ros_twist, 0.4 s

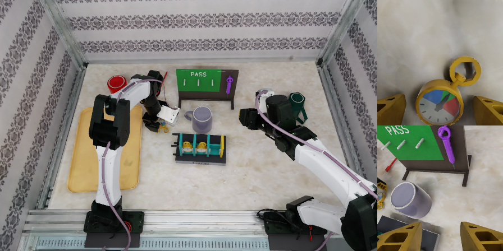R 326 -156 191, 74 37 -57, 23 -92 -30, 34. L 396 169 17, -6 -18 -98, -92 39 -2, 61. Camera -185 17 963, 51 3 -86, 1 -100 -3

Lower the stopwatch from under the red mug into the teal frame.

right_twist: {linear: {x: 0.000, y: 0.000, z: 0.000}, angular: {x: 0.00, y: 0.00, z: 0.00}}
right_gripper: {position: 0.033}
left_twist: {linear: {x: 0.000, y: 0.001, z: -0.002}, angular: {x: 0.01, y: 0.00, z: -0.01}}
left_gripper: {position: 0.028}
